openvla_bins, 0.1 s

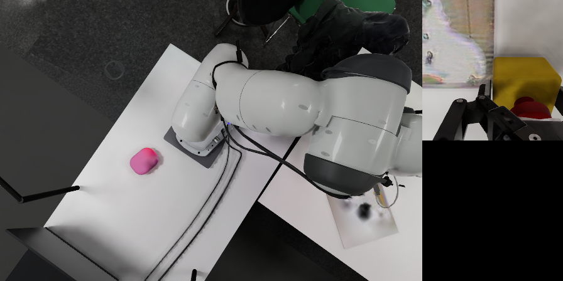R 598 49 938, 17 2 99, -26 -96 6, 74. Camera 954, 0 -7 -100

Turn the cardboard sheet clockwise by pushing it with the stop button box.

128 128 128 128 128 128 213
